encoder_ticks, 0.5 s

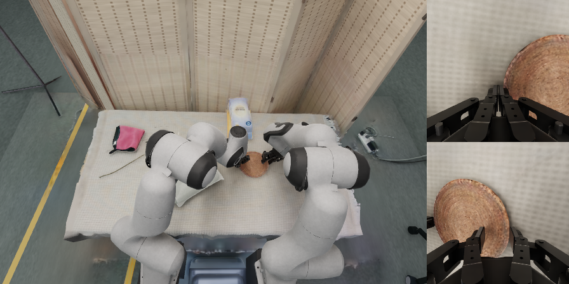R joints 3 23 -4 -130 38 144 -89, 502 -221 32, -6 34 -94, 16 -93 -34, 36. L joints -23 29 -10 -126 0 159 -87, 472 -64 20, 2 -10 -99, 18 -98 10, 1. Camera -110 48 1203, 52 2 -86, 8 -100 3
2077,2313,1999,563,2475,3682,1039,36,1788,2377,1938,614,2052,3852,1063,1

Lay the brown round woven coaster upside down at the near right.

1966,2301,2033,619,2594,3421,920,35,1785,2385,1935,624,2050,3849,1061,0
